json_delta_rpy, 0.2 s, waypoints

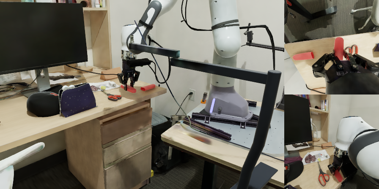R 479 130 58, 2 2 -100, 29 96 2, 39. Camera -342 1090 481, 57 -75 -35, -80 -60 0

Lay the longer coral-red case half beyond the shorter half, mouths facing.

{"arm": {"position": {"x": -6.9, "y": -5.1, "z": 8.2}, "rotation": {"roll": -0.9, "pitch": 1.1, "yaw": -3.0}, "grip": 0.00}}
